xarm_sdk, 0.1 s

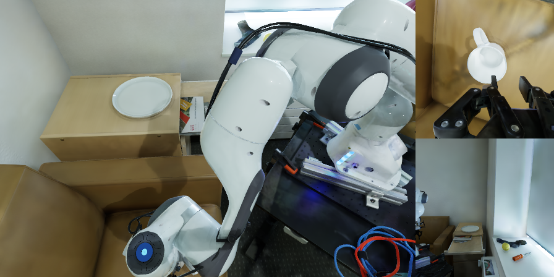R 272 605 -22, 7 -7 -100, -82 56 -10, 40. Camera 112 624 761, 37 -47 -80, -79 -62 0
arm.set_servo_cartesian([272.2, 605.2, -21.8, -174.5, -1.0, -124.2])
arm.set_gripper_position(383)

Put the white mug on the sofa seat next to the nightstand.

arm.set_servo_cartesian([267.5, 605.6, -23.0, -176.0, -1.2, -125.1])
arm.set_gripper_position(384)
